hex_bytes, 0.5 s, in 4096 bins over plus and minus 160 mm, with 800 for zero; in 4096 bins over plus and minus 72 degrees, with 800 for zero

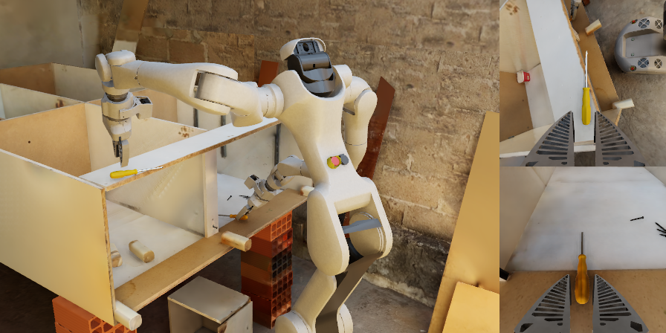R -36 1010 2119, -51 76 40, 61 -1 80, 41. L -387 505 1458, -14 89 43, 51 44 -74, 37. Base. Camera 1057, 0 34 94, 100 0 0

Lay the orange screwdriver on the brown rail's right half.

81780584F7FE804802A5E800800800800800800ADD800800800
